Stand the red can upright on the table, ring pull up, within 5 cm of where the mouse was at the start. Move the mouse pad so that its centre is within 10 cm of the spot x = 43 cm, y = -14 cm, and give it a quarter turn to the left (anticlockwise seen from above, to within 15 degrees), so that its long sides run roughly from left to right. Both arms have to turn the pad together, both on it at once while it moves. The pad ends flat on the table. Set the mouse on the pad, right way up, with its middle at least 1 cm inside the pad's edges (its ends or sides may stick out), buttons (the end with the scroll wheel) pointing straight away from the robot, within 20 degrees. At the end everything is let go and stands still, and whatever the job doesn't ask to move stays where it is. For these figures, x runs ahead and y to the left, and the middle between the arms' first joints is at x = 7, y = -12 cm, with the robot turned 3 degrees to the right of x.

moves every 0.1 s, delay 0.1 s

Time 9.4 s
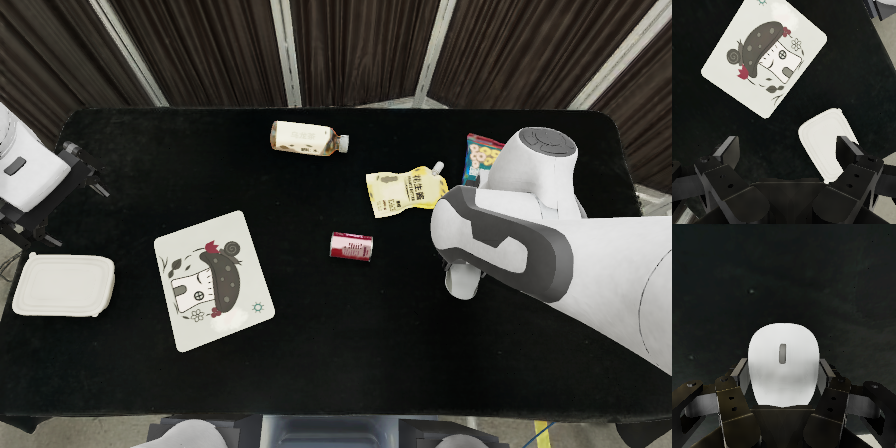C569 R561690299495597477598500480058e560548226 L407638305498600497448496415085e427550191

R454493490499513500490
R460493490499511500490
R457493491499512500490
R454493492499513500490
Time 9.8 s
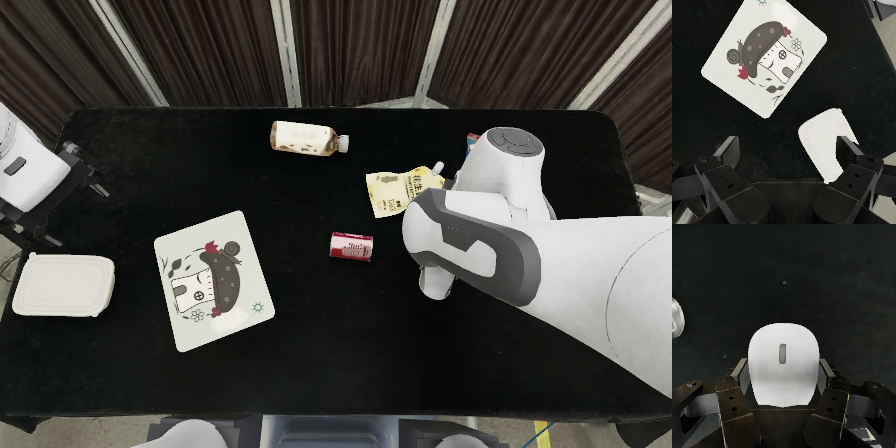C569 R549689299493597477596500471058e558548226 L407638305498600497448496415085e427550191

R460493493500511500490
R458493495500512500490
R455493497500513500490
R461494498500512499490
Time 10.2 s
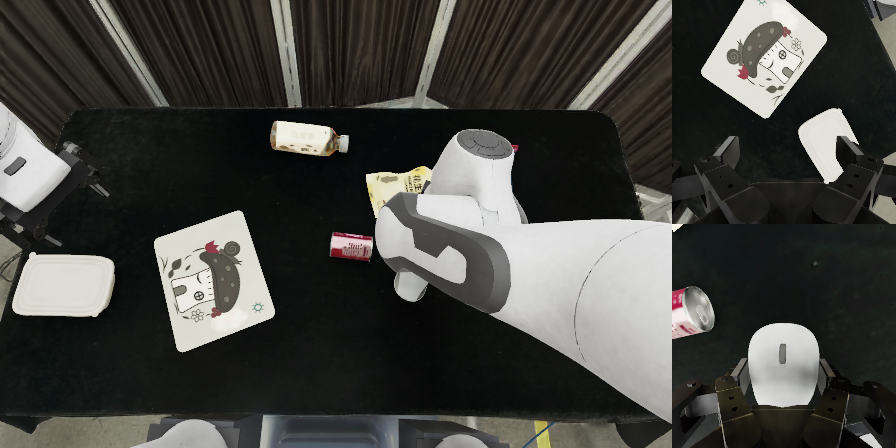C569 R538689298490597477592500461058e556548226 L407638305498600497448496415085e427550191

R458494499500512499490
R456495499500513499490
R461497499500511499490
R458498500500512499490
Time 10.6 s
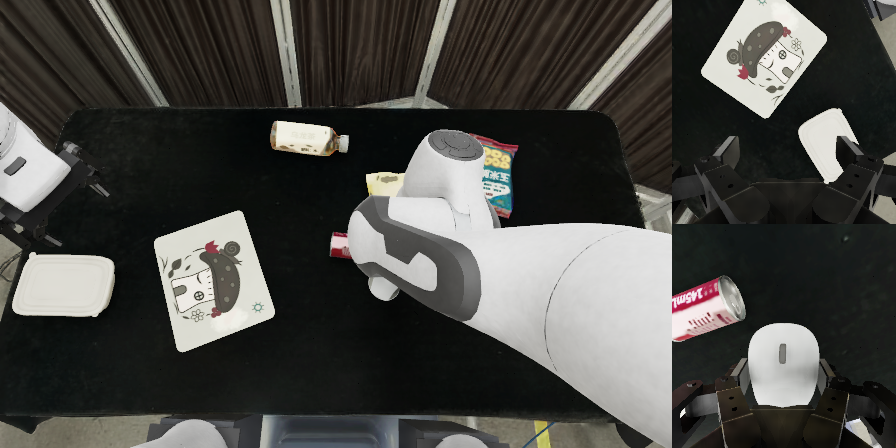C569 R526688298487597478588501452058e554548225 L407638305498600497448496415085e427550191

R456499500500512499490
R462499501500511499490
R458499501500512499490
R455499501500513499490
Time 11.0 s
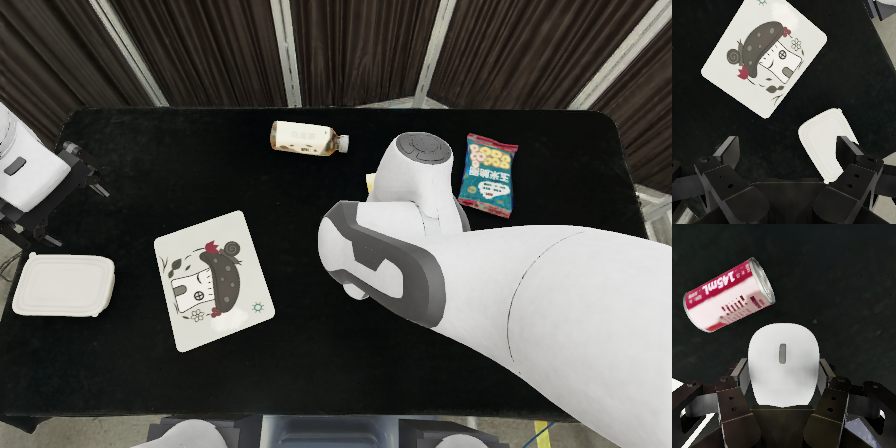C569 R514688298486597480583501444058e552549227 L407638305498600497448496415085e427550191

R461499501499512499490
R458499500499512499490
R456499501499513499490
R461499501500511499490
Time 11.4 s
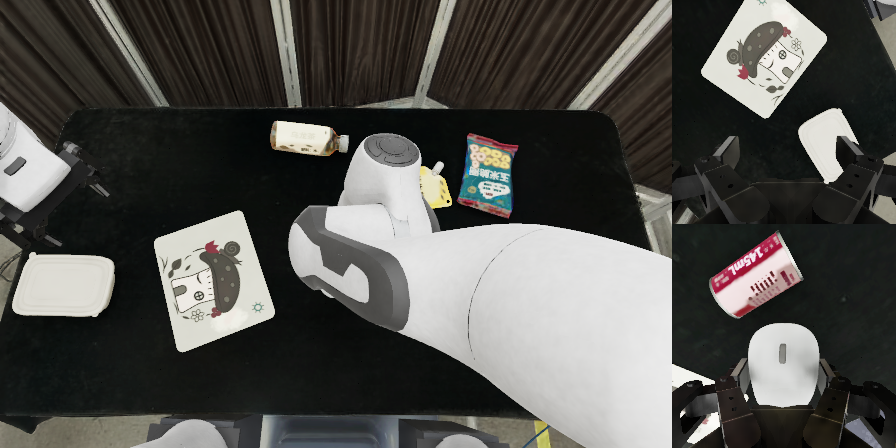C569 R503688299484597481577501436058e548550228 L407638305498600497448496415085e427550191

R458499501500512499490
R455500501500513499490
R461499501499511499490
R457499501499512499490
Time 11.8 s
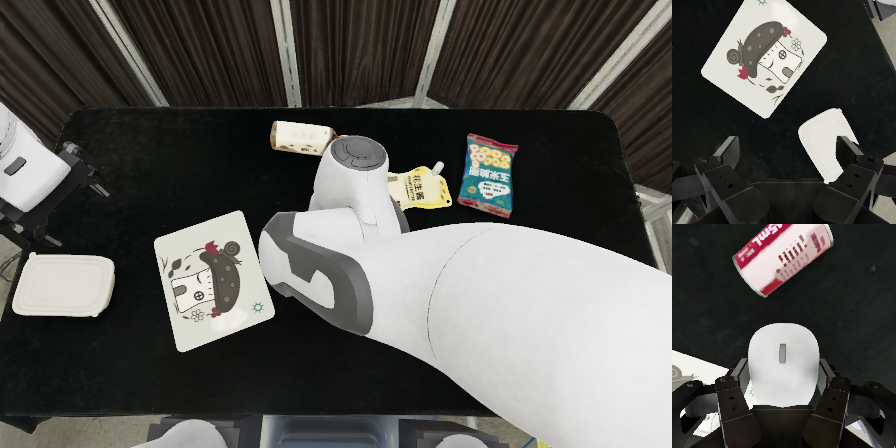C569 R491687299482597483570501428058e545551230 L407638305498600497448496415085e427550191

R455499502499513499490
R460499502500512500490
R457500501500512500490
R455500501500513499490
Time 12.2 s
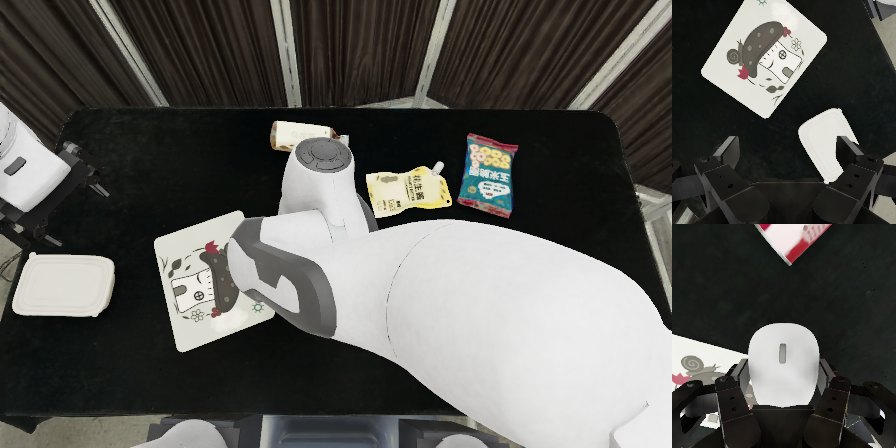C569 R480687300480597485562500422058e541552233 L407638305498600497448496415085e427550191

R461499501500511499490
R457499501500512499490
R455499502500513499490
R461499502500511499490
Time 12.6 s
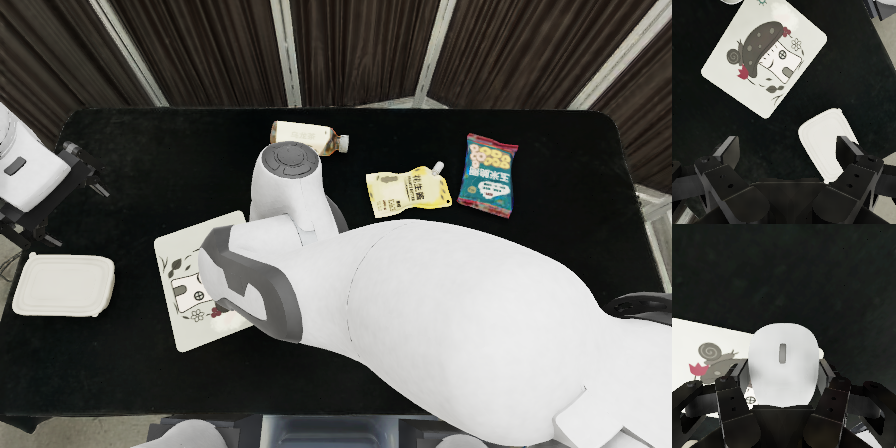C569 R468687300479597487554500416058e537554235 L407638305498600497448496415085e427550191

R458499502500511499490
R456500503500512499490
R462499503500511498490
R459503503500512498490
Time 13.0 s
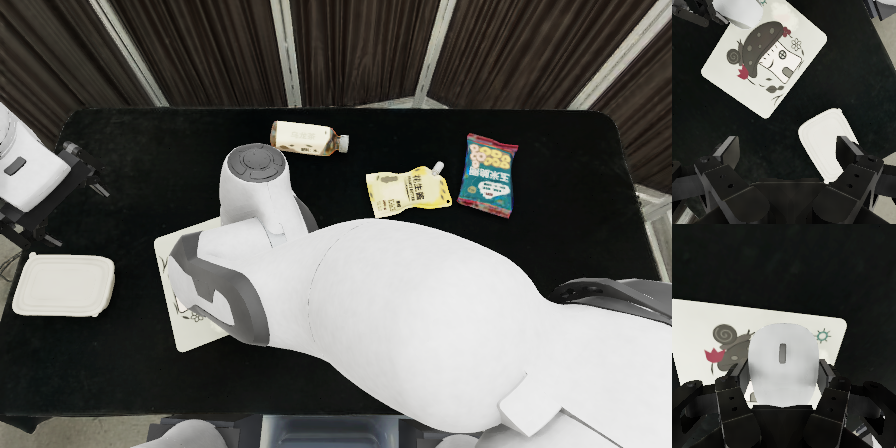C569 R456687300477597488545500411058e533557238 L407638305498600497448496415085e427550191

R456506504501513498490
R462506504501512498490
R464515503501513498490
R466523504501514498490
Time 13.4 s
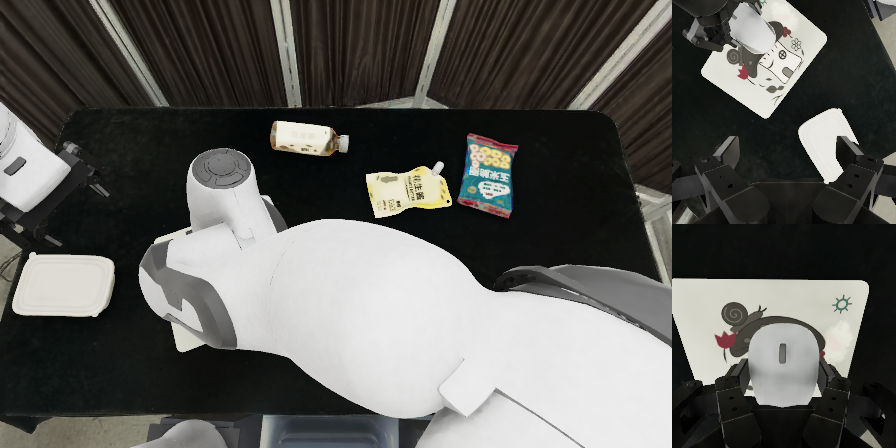C569 R445689300475596490535500406058e527560240 L407638305498600497448496415085e427550191

R473531504501514498490
R479534504501513497490
R485530504501511497490
R490525505501509498490
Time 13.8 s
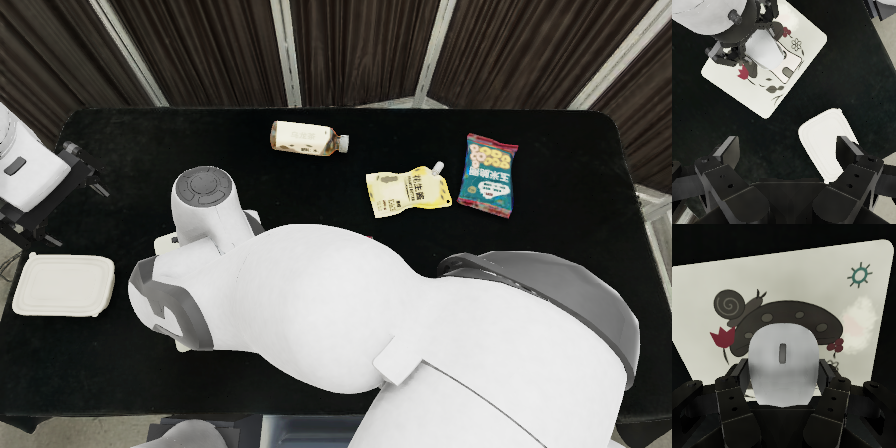C569 R437697300475596493523499403058e521565244 L407638305498600497448496415085e427550191

R493519506502507498490
R495514506502506498490
R496510504502505498490
R496508503502503499490
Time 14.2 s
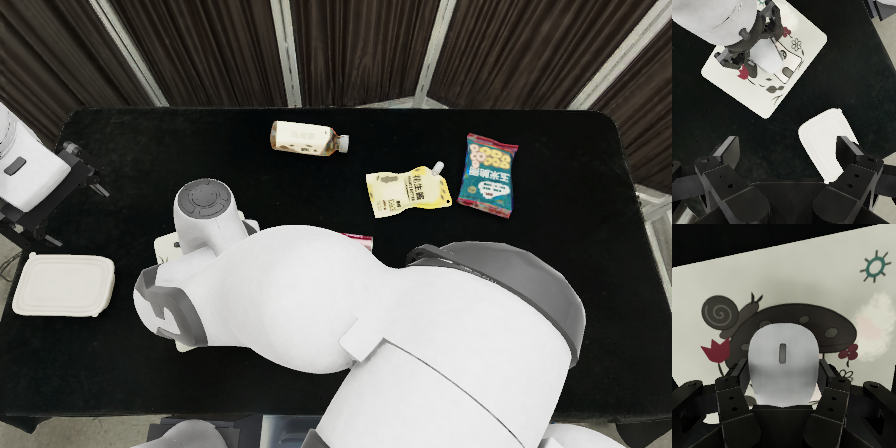C569 R436704301475597494517498402058e517569247 L407638305498600497448496415085e427550191

R497507503502502499490
R497507503
R497507502
R497506502
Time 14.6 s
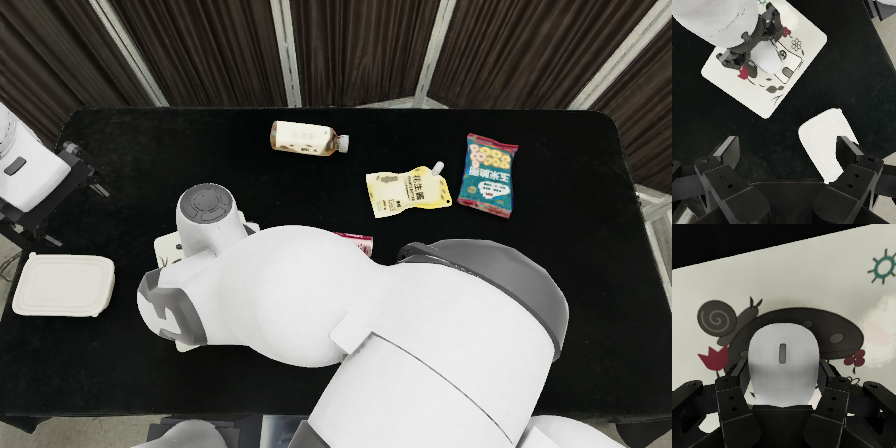C569 R436707301475597495516499401058e516571248 L407638305498600497448496415085e427550191

R497503501
R496500501
R496498501
R496498501
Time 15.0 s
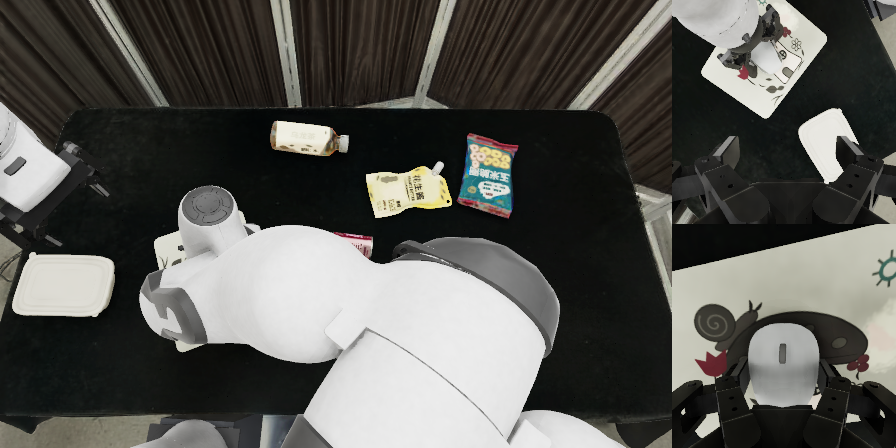C569 R436709301475597495516499401058e515572248 L407638305498600497448496415085e427550191

R496498501
R497498501
hold
hold
hold
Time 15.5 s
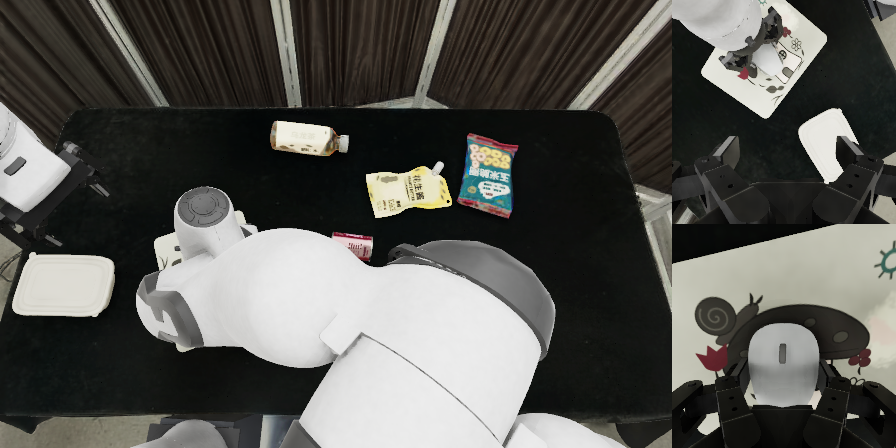C569 R435708301475597496516500401058e514572248 L407638305498600497448496415085e427550191

R502500501
hold
hold
hold
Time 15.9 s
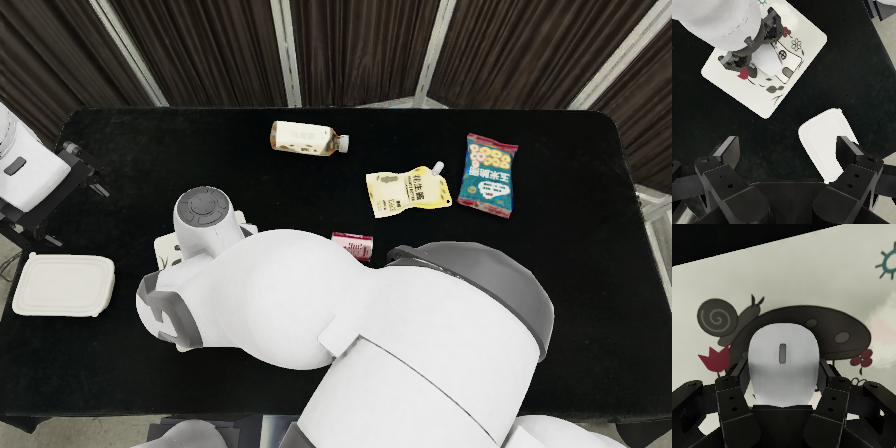C569 R435708302476597496515500401058e514572247 L407638305498600497448496415085e427550191

hold
R501500499500500500522
R501500499500500500522
R501500499500500500522
R501500499500500500514
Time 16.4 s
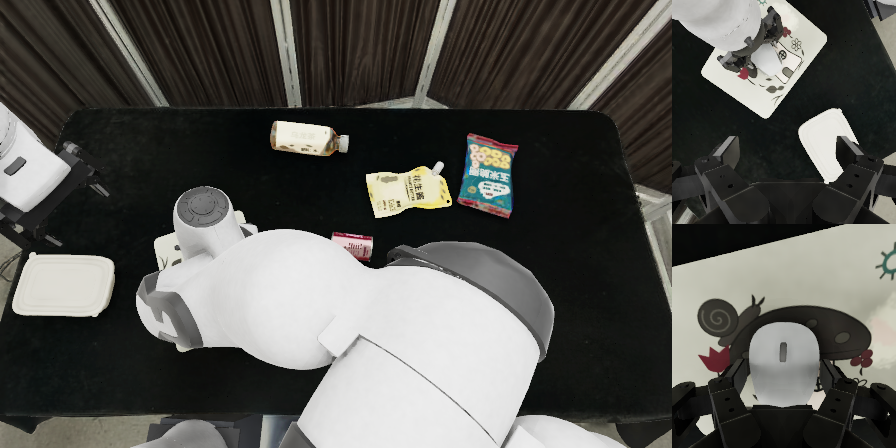C569 R435708302476597496515500401070e514572247 L407638305498600497448496415085e427550191

R501500499500500500505
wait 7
R505484500500501501500
R509468500500501503500
R520455502499503506500
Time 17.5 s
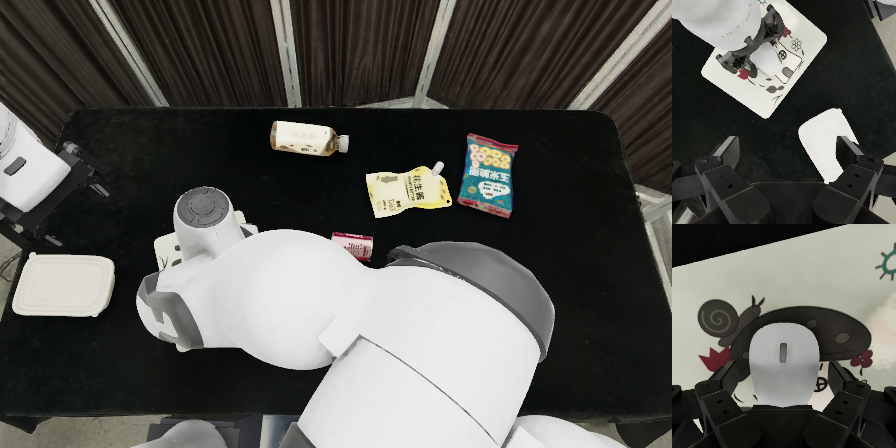C569 R435708302476597497515500401079e515571247 L407638305498600497448496415085e427550191

R532447503499504510500
R544449502499505512500
R552455502499504514500
R556466501500503513500
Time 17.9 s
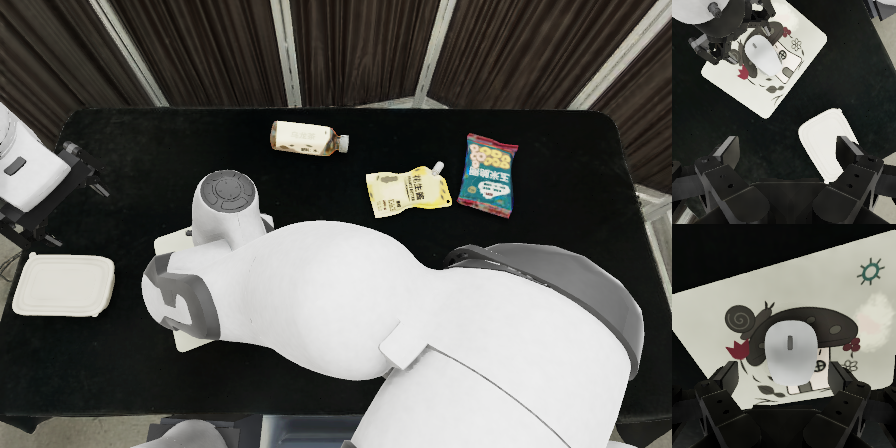C569 R441696305467594498509501400079e524564244 L407638305498600497448496415085e427550191

R556475500500503513500
R544482498501501510500
R542488498501501509500
R540491499501501510500
